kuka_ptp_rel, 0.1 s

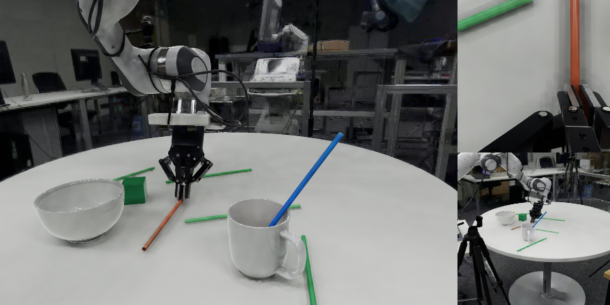R joints -13 51 14 -80 -18 103 -8, 603 -62 19, -44 -12 -89, -27 96 0, 7. Camera 64 -453 307, 86 43 -28, 44 -90 -3

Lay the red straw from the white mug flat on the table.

PTP_REL {A1 -0.01, A2 0.02, A3 0.02, A4 0.04, A5 -0.01, A6 -0.04, A7 0.10}
GRIP(2.3)
